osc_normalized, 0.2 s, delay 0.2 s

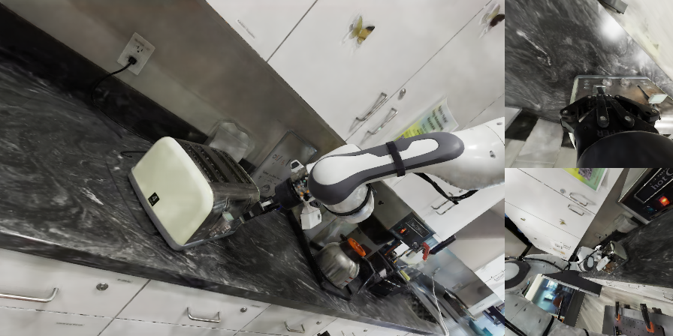R 534 60 116, 24 8 -97, -31 95 1, 0. Camera 177 608 413, 63 -73 -27, -44 -62 66

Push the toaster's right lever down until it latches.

[0.000, 0.000, -0.032, 0.000, 0.000, 0.000, 1.00]
